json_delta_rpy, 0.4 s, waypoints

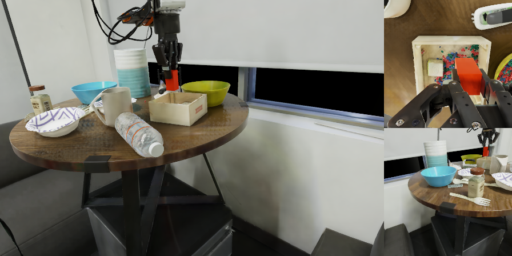R 632 -112 129, 0 0 -100, 98 20 0, 29. Camera 93 -595 238, 74 56 -37, 59 -81 -5

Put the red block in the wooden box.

{"arm": {"position": {"x": -6.2, "y": 1.6, "z": -18.2}, "rotation": {"roll": 0.0, "pitch": 0.1, "yaw": 0.1}, "grip": 0.00}}
